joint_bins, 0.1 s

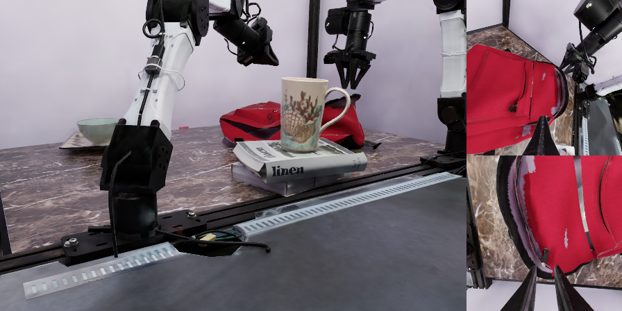R joints 12 97 90 -83 -10 -87, 298 -325 168, -3 18 -98, 100 10 -2, 28. L joints -47 130 128 -36 34 -11, 352 -102 235, 5 -86 -52, -80 -34 49, 0. Camera -552 563 269, 83 -49 -25, -51 -86 -1

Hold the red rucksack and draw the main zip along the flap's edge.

128 128 128 128 128 128 76 124 136 137 129 125 125 0
